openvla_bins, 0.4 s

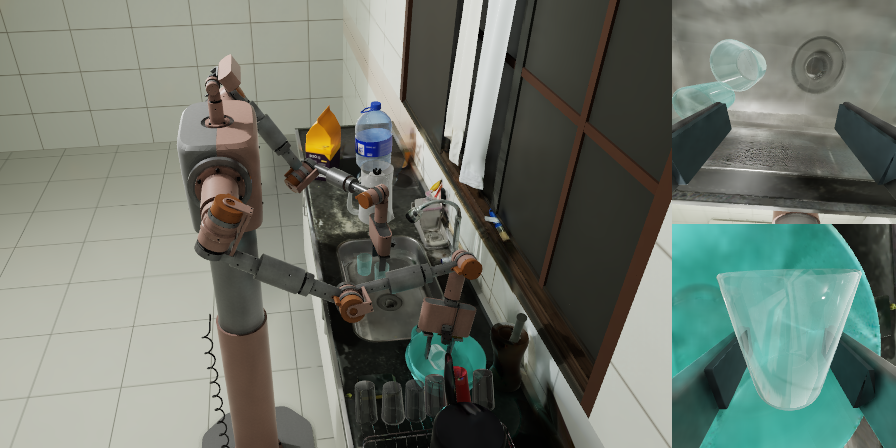R 285 370 1666, -18 95 25, -98 -17 -7, 52. L 153 131 2112, 0 82 58, 22 56 -80, 78. Camera 1445, 0 -83 -56

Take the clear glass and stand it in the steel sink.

126 120 126 128 128 128 151 124 126 110 128 112 117 254
